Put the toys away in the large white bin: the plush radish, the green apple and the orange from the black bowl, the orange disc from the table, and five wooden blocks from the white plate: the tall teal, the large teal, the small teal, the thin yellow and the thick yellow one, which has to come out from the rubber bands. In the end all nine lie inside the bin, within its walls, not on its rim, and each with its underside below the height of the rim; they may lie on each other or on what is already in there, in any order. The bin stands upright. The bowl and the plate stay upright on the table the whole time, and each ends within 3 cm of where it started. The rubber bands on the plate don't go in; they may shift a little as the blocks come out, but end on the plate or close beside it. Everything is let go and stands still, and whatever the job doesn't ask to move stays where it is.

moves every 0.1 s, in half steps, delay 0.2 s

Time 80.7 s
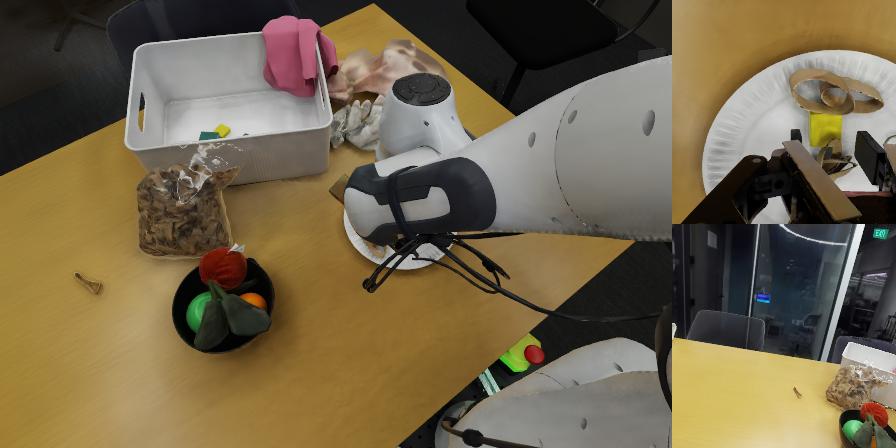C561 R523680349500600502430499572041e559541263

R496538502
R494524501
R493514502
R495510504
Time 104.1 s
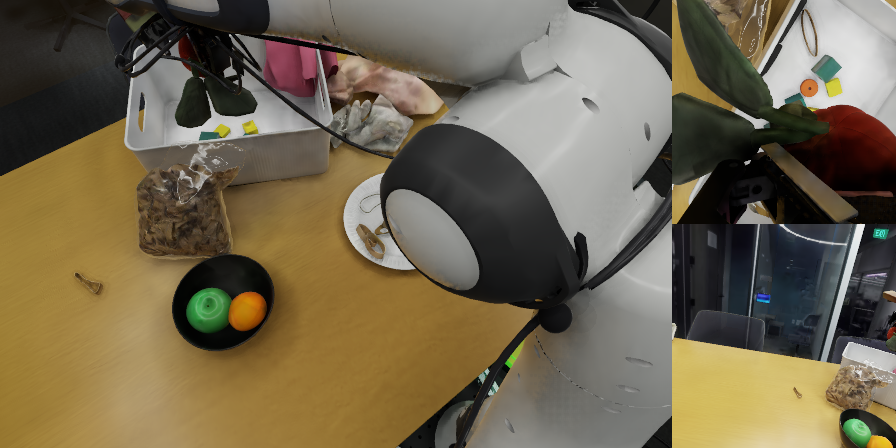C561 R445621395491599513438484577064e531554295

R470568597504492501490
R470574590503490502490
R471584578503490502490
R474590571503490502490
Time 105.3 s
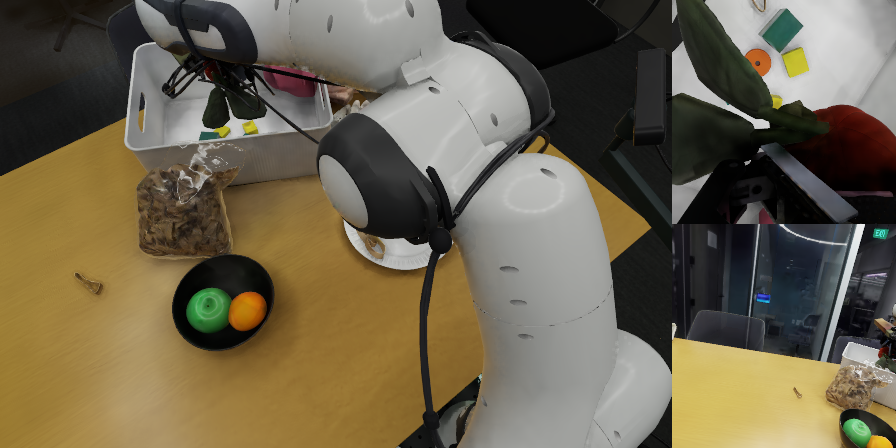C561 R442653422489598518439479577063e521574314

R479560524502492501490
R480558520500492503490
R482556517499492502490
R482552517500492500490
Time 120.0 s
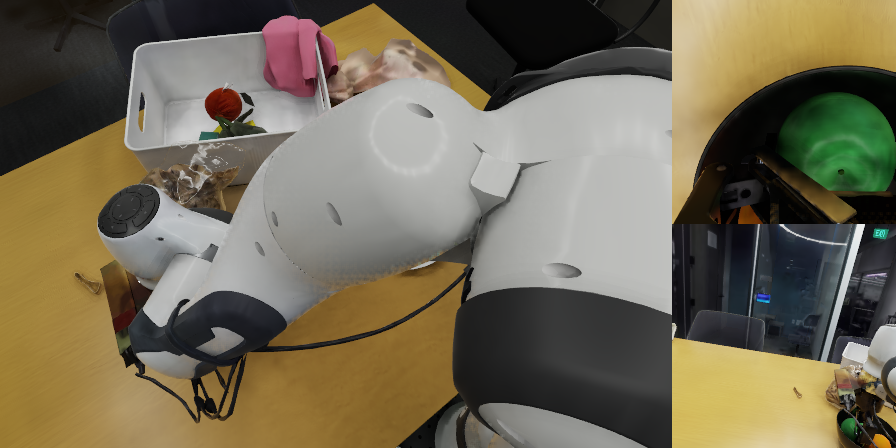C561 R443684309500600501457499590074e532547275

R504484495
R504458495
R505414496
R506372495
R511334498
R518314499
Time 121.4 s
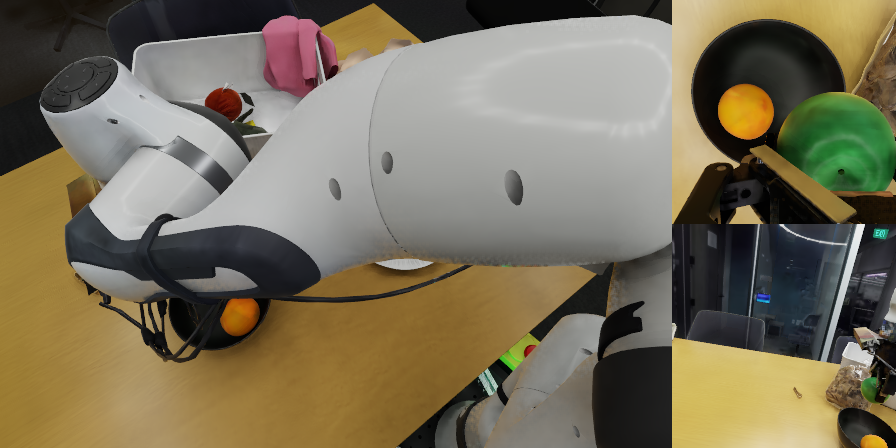C561 R446650324501600504462497592074e545542268

R517464530492496501490
R519460542493496502490
R520460550493496502490
R522458561492498501490
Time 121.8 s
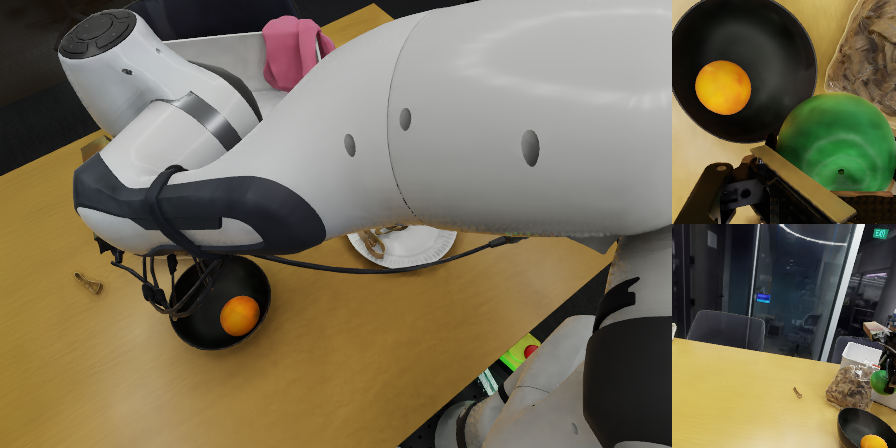C561 R450646333501600504464497593074e546542269

R517464548492498501490
R516464552492498501490
R515462554492496501490
R516458562492496501490
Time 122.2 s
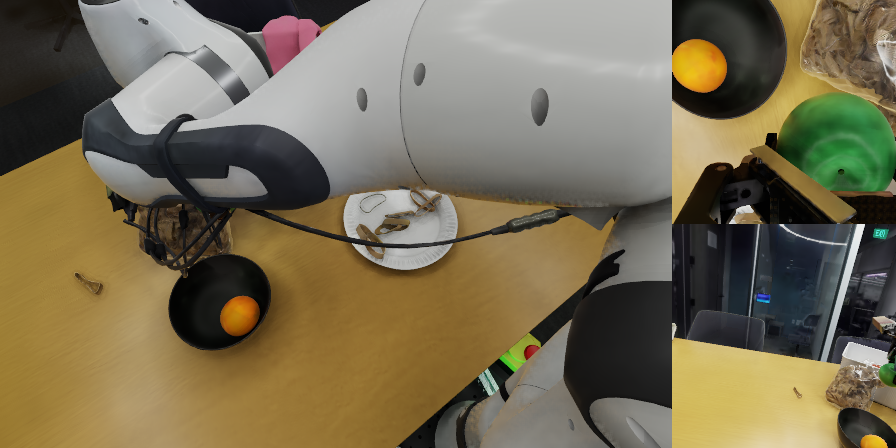C561 R453641343501600504466497594074e546542271

R512462547493496502490
R513464552493496502490
R514464555493496502490
R518462563493496502490
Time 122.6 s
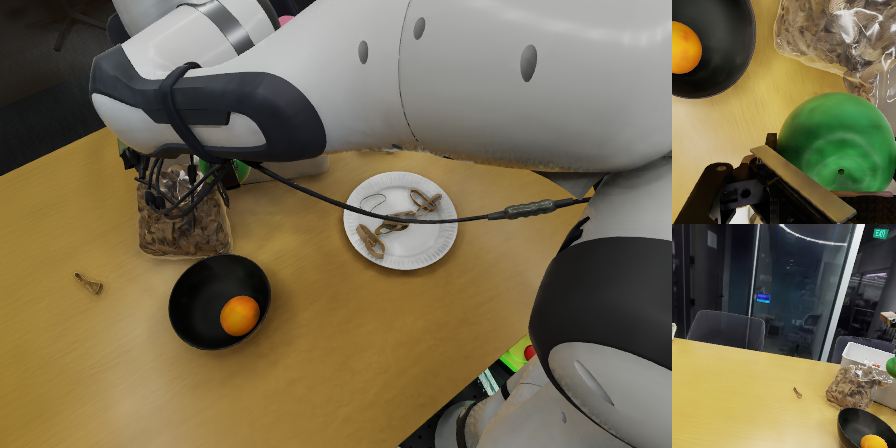C561 R456637354501600503468497595074e544543274

R512466547493496502490
R513474552493496502490
R512482557493496502490
R515484566493496502490
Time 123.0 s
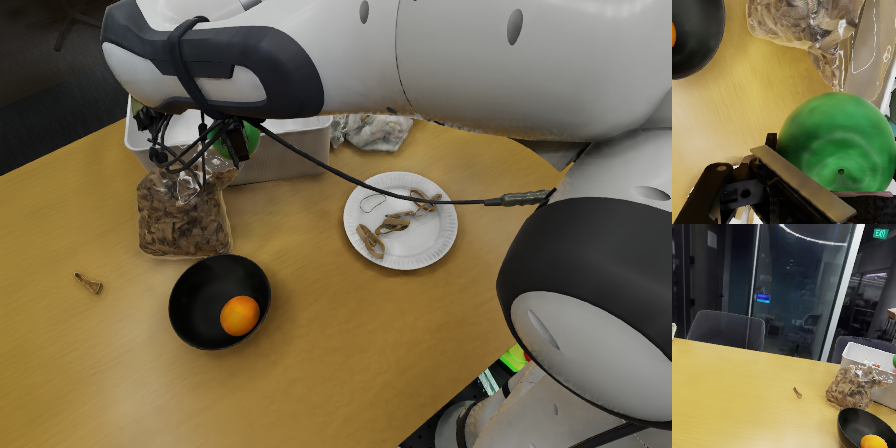C561 R460634365501600503471497596074e542544278

R518490576493498502490
R517496580492498504490
R516500579492498504490
R512512574492496504490
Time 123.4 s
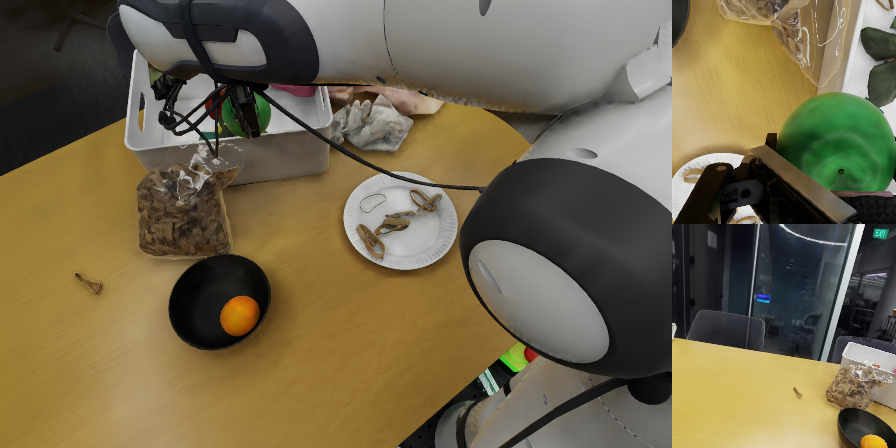C561 R464633377502600504473497596074e540546284

R508524569491496506490
R505532564491496506490
R502540561492496507490
R499542562492496507490
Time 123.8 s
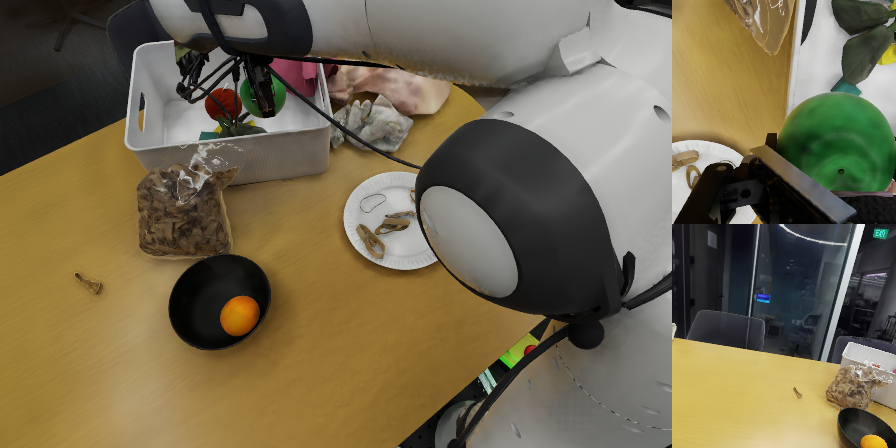C561 R468638390503600503476497597074e536550291

R499542562494496508490
R495550554496496509490
R492558547496496509490
R490564540497496510490
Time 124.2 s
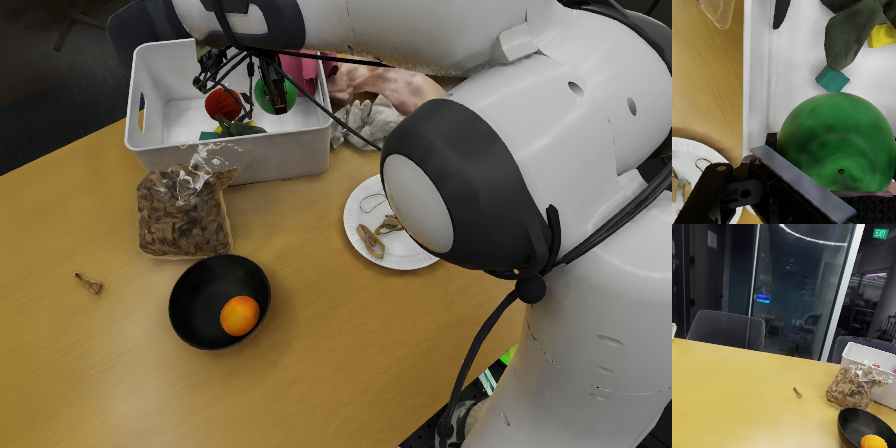C561 R472647401505600502478499597074e532556299

R489568534497494510490
R489570532497494510490
R491568528496494509490
R488542519496494509490
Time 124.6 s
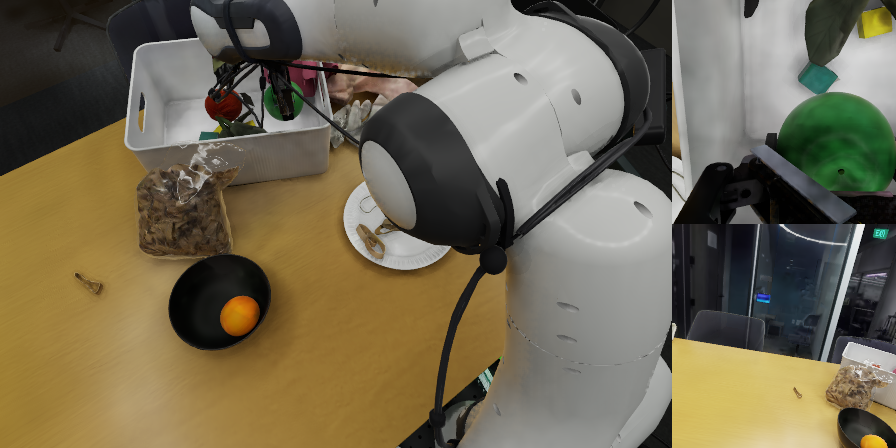C561 R473660408504600502479499598074e529561306

R486534515497494510490
R483526510497494510490
R482522507497494510490
R484520505498494509490
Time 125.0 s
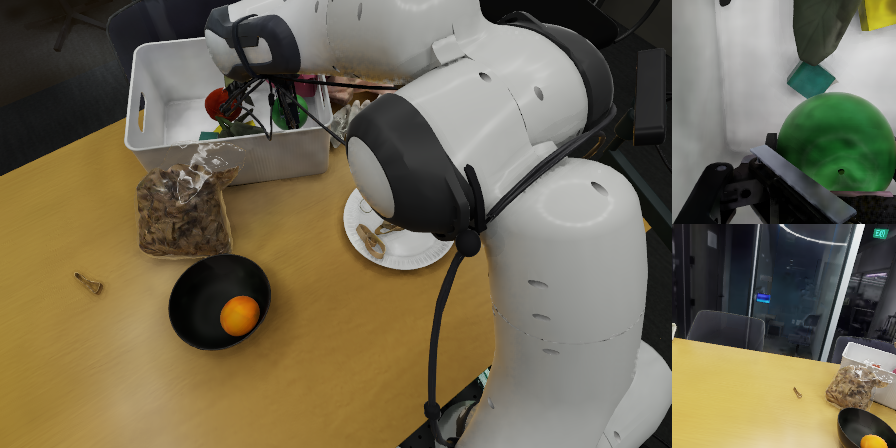C561 R475671411504600501479500598074e527566311

R484516505498494509490
R485506504498494509490
R484502501498494509490
R484498501498494509490
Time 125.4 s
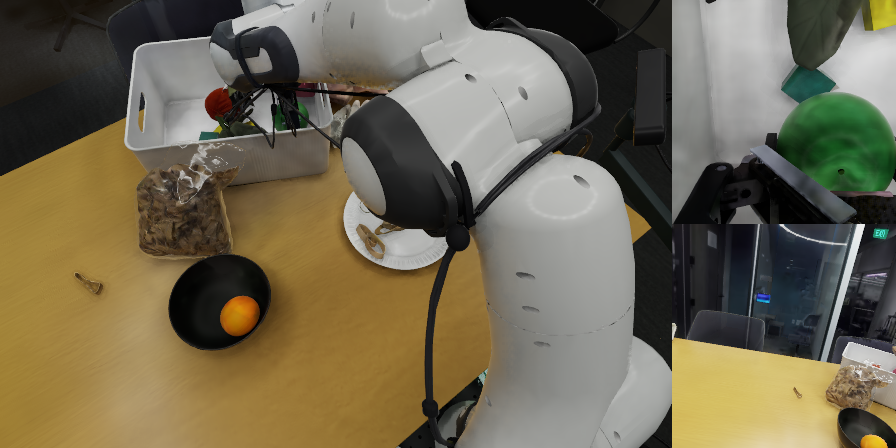C561 R474677412504600501479500598074e526568312

R486498499497494510490
R486500499497494510490
R486502499497494510490
R486500499498494509490
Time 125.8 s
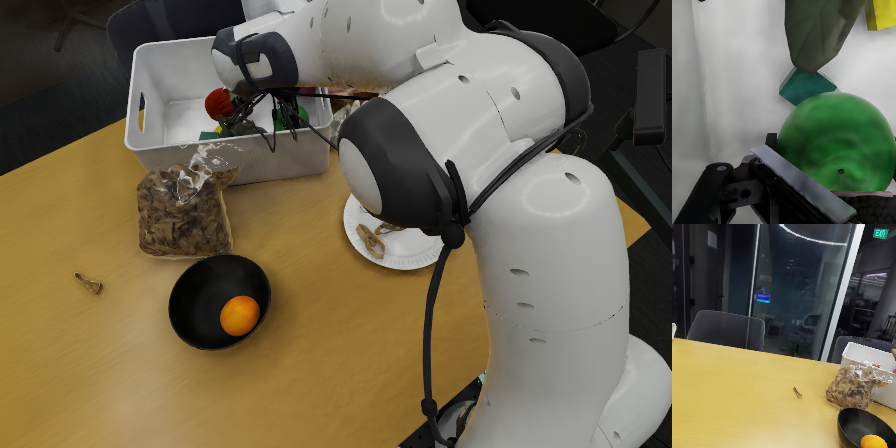C561 R474679413504600501479500598074e526570313

R485500496498494509490
R485500496497494508490
R485500496497494508490
R485500496497494508490
R485500496497494508490
R486500495498494506490
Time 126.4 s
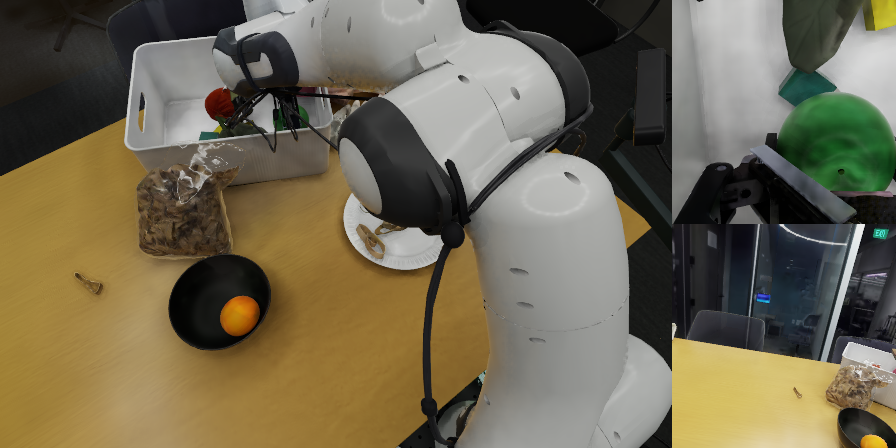C561 R474679413503600501479500598074e526570314

R490500497499496504490
R492500497
R495500496
R495500496
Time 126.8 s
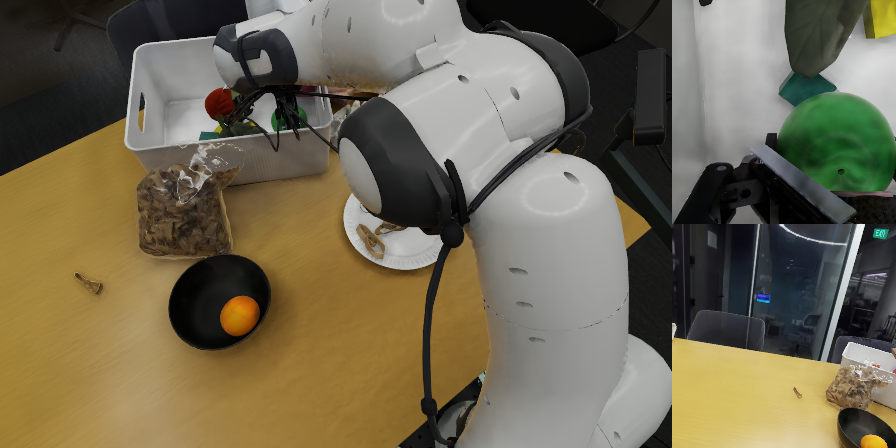C561 R473679413501600500477500597074e526570314

R498500496
hold
hold
hold
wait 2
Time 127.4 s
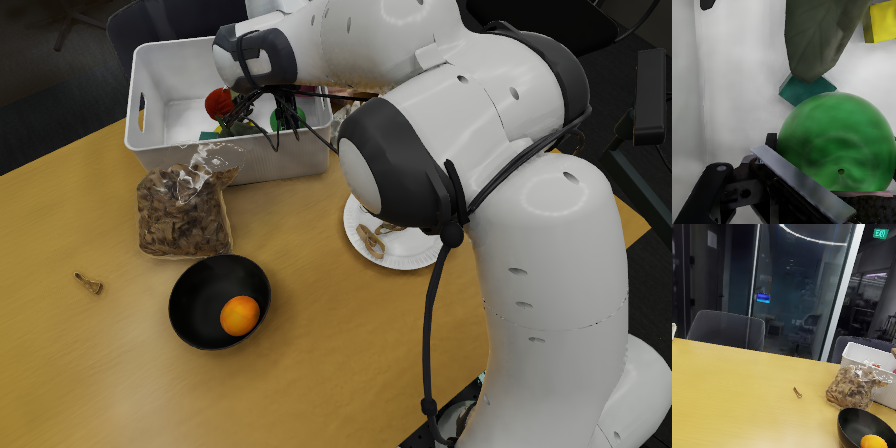C561 R472679413500600500477500597074e526570314

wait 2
R502500497500500500514
R502498497500500500511
R502470497500500500511
R503442500500500500507
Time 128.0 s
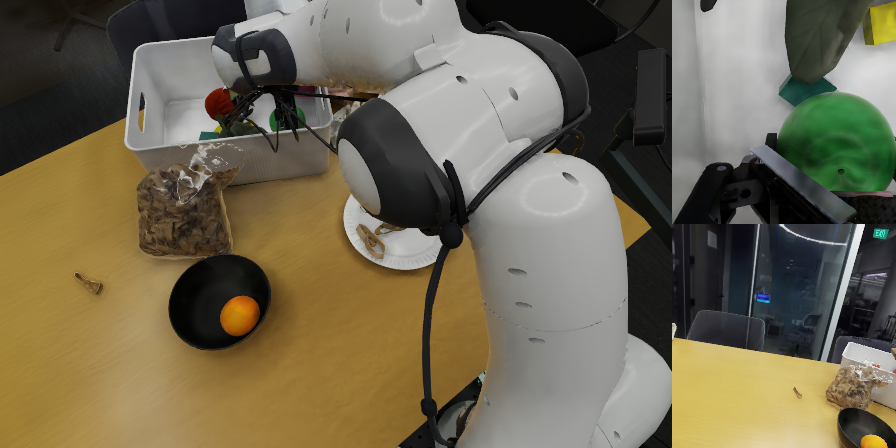C561 R472679413500600500477500597076e526570313

R502392494
R502350487
R500330460498486499500
R502364461498486499500
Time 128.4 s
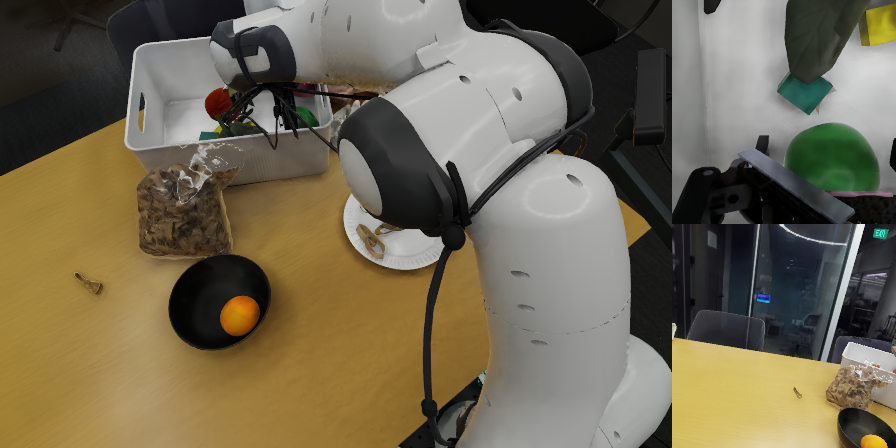C561 R472675413500600501476499597085e526568312

R504374445498476499500
R505402434500464497495
R507418420498454496495
R508432409501448496495
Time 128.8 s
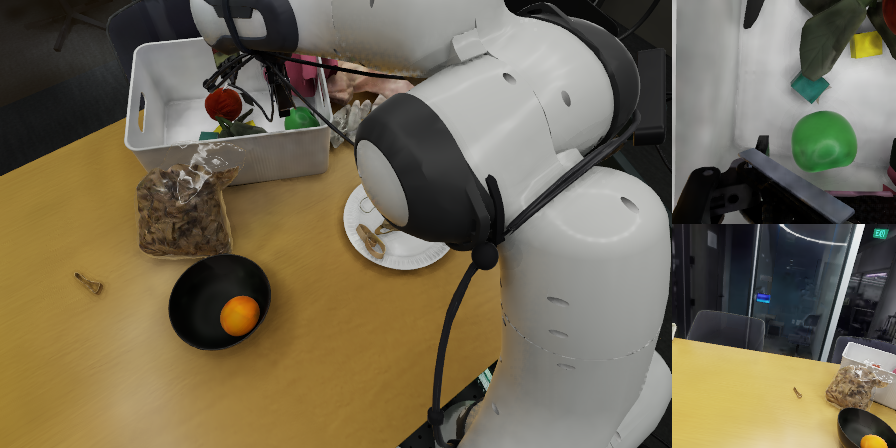C561 R470656408498600500468499595084e529561306

R510442403501446496500
R513448402502444494500
R516452405503444492500
R517454408505444494500
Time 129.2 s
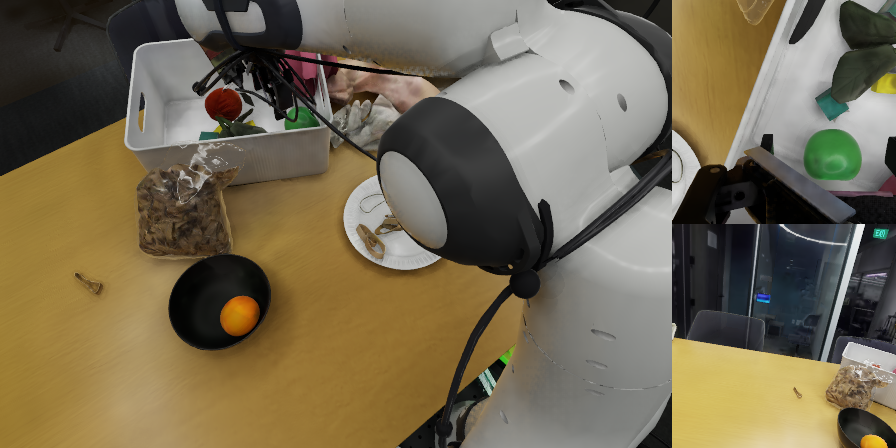C561 R467649397497600499445500584079e533555299

R516454409505444494500
R516458409506444495500
R516462412506444495500
R516468412506444495500
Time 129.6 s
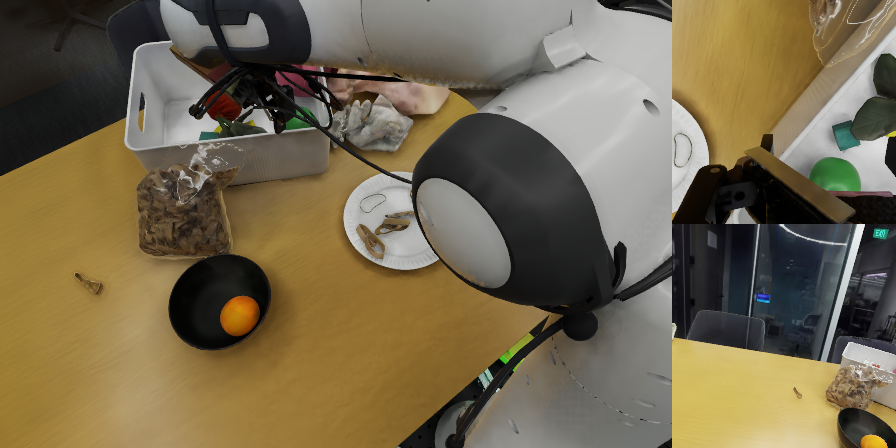C561 R466645384497600497424500565079e537550291

R514472415508442496500
R512476417509442494500
R511478418511444496500
R511486418511444496500
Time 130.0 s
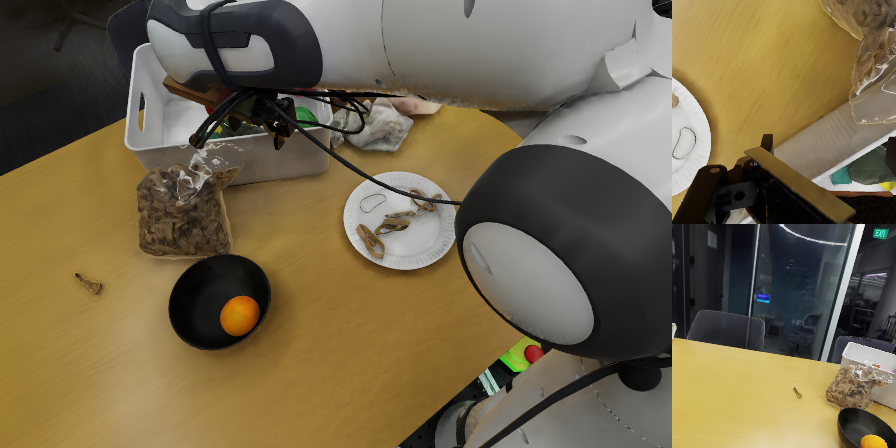C561 R465643371498600496408500540079e541546283

R513492420510444497500
R514498421510442497500
R513502422510442497500
R512504421510444497500
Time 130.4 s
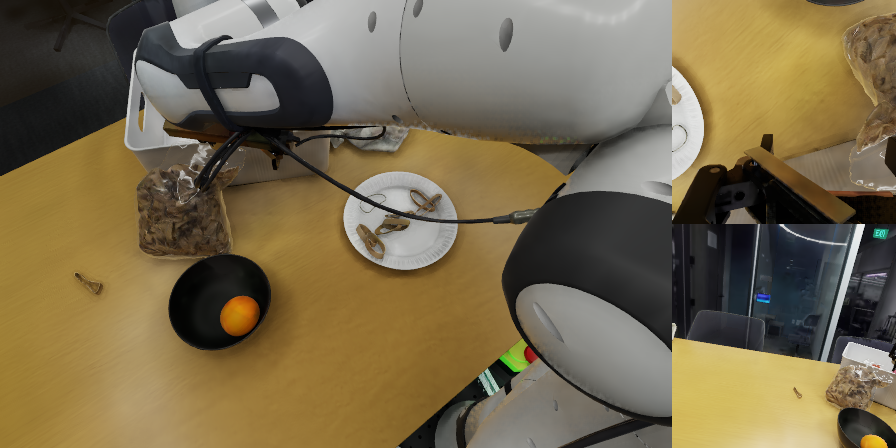C561 R463644358498600496401499513079e544544277

R509506422510444497500
R507504420510444497500
R507504420508444499500
R507504420508442499500
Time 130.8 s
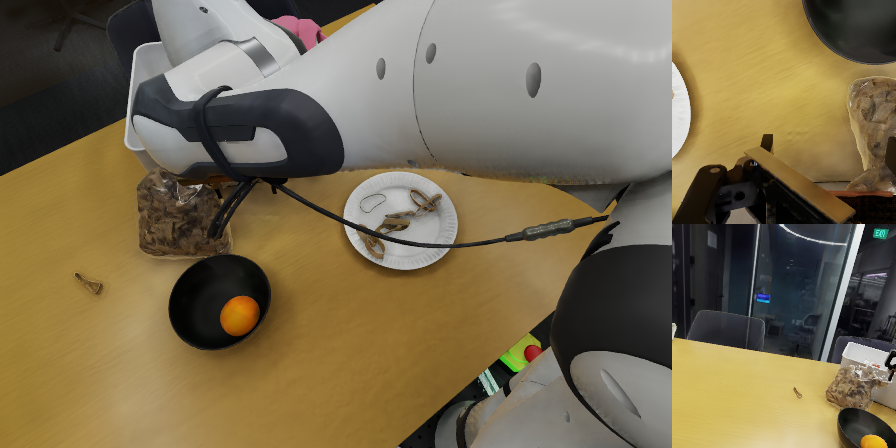C561 R462648346499600496401498484079e547542272

R506504422510442500500
R506504422509444502500
R506504422509444502500
R506504422507444500500
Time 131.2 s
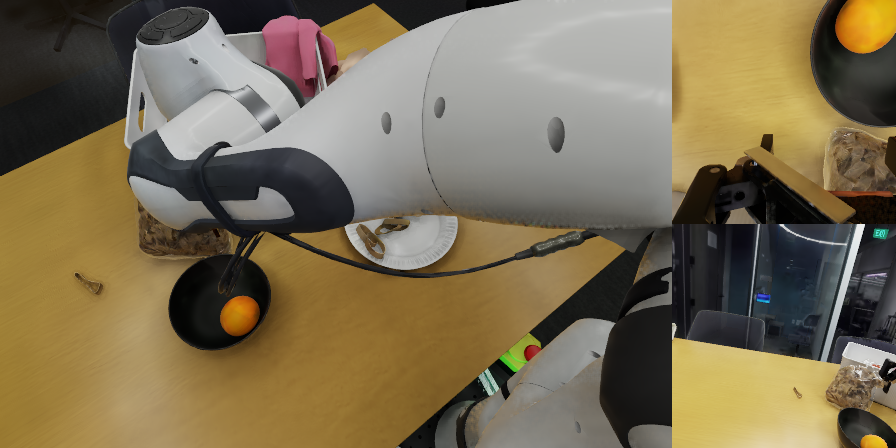C561 R461652333500600497410498456079e549542267

R504502421507444500500
R502504421506444502500
R500506420506444502500
R500514430506452502500
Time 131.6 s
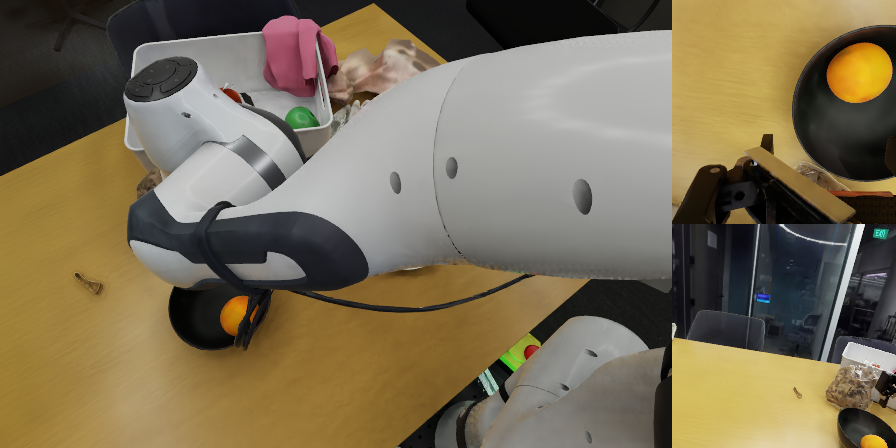C561 R460656321501600497427499432079e552541264

R502516441506462502500
R504516455505470504500
R504508471505480504500
R505506484505488504500
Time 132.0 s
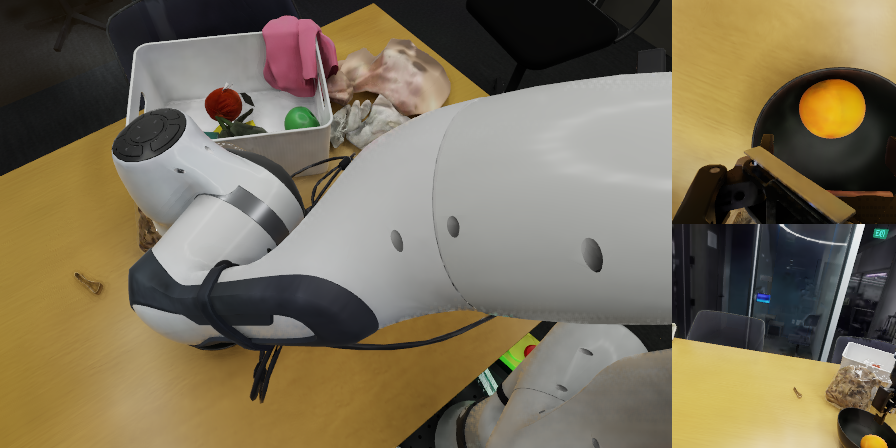C561 R459661310501600498445499417079e553541262

R503504490506494502500
R502504491504496501500
R500504493
R499504494
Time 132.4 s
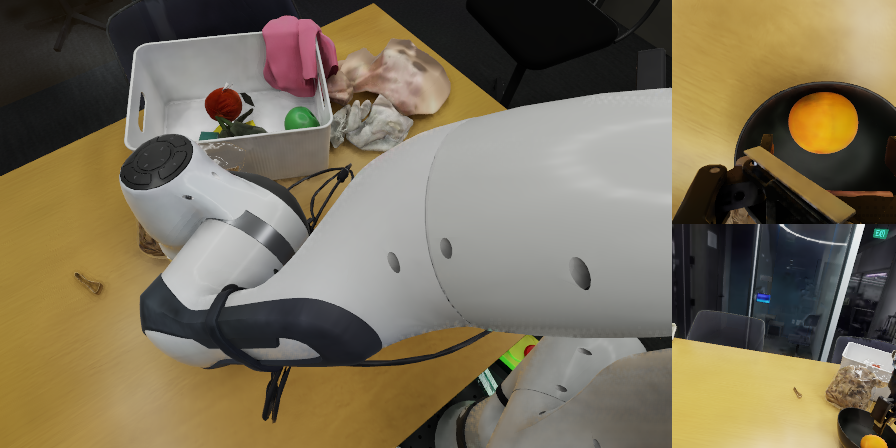C561 R460665307500600498450499414079e553541262

R495506496
R495508496
R492508497
R492504497
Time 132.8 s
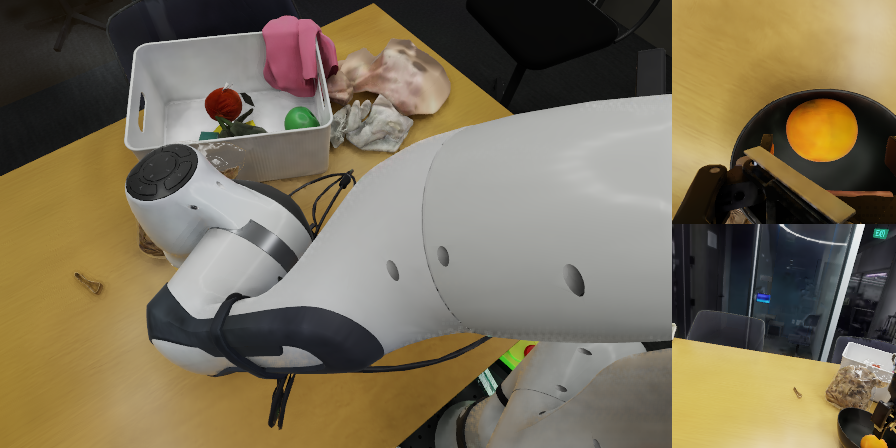C561 R460667306500600498450499413079e552541262

R493498500
R492494501
R492492501
R492492501
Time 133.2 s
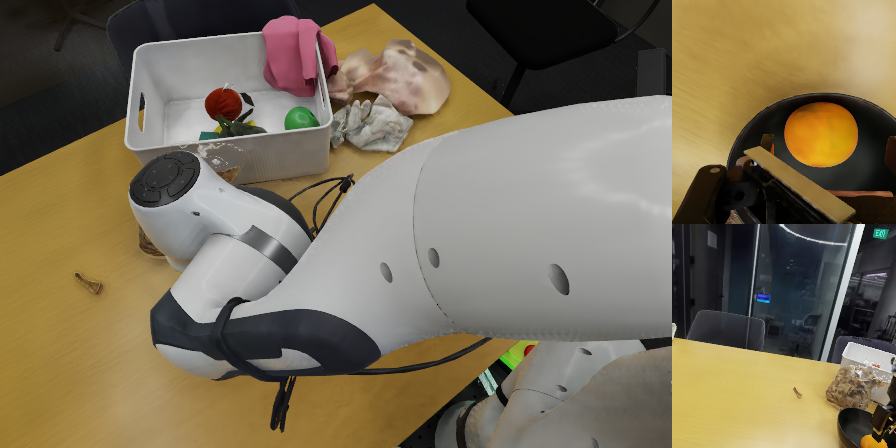C561 R460668306500600498450499413079e552541262

R493492502
R496492505
R500492507
R501494508
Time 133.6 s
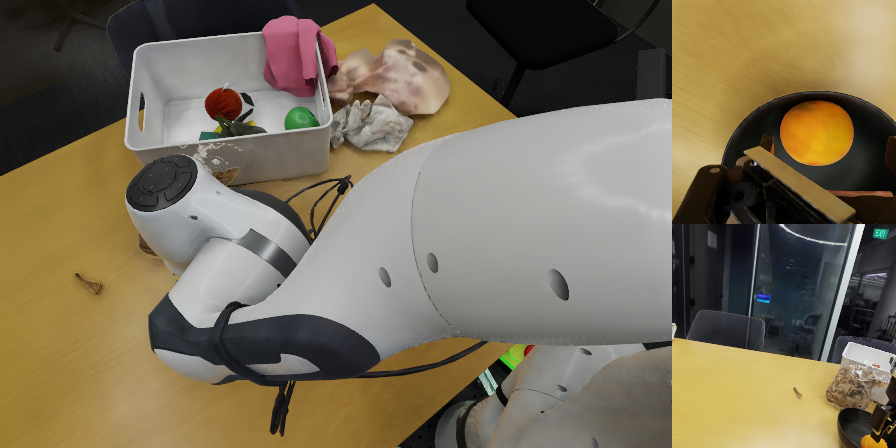C561 R460668305500600499451499413079e552541262

R501494508
R504496505
R503498502
R504498501
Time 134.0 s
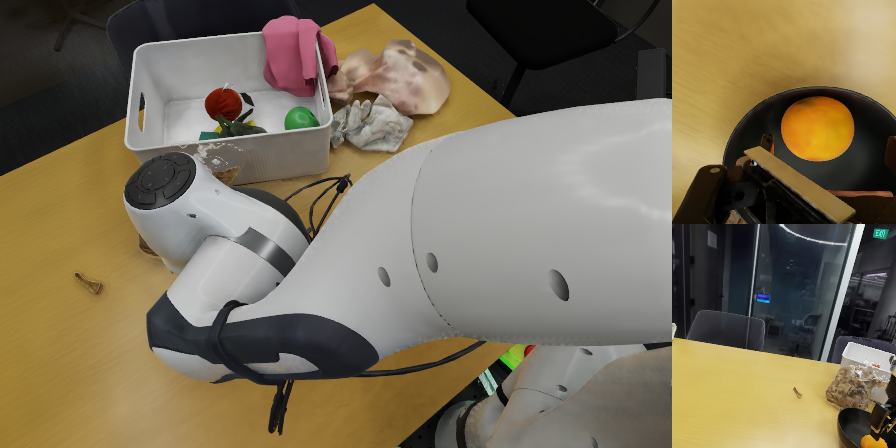C561 R459667306500600499451499413079e551541262

R503498500
R503498500
hold
hold
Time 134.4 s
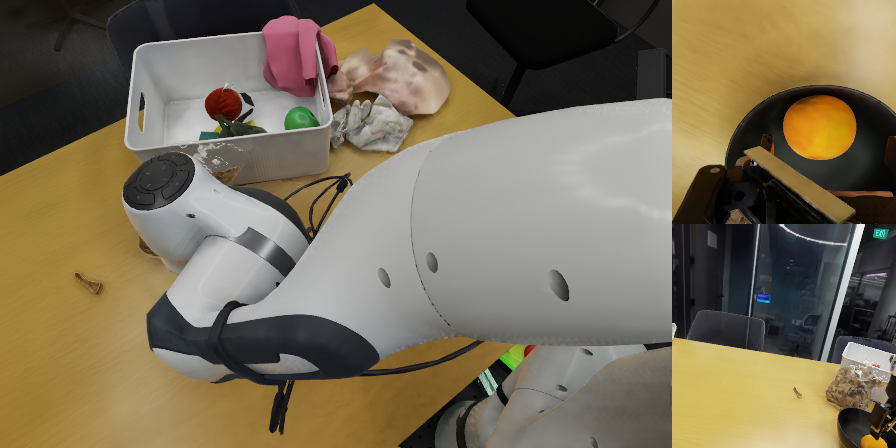C561 R459667306500600500451500413079e551541262

hold
hold
R490526503
R478554506
R478554506
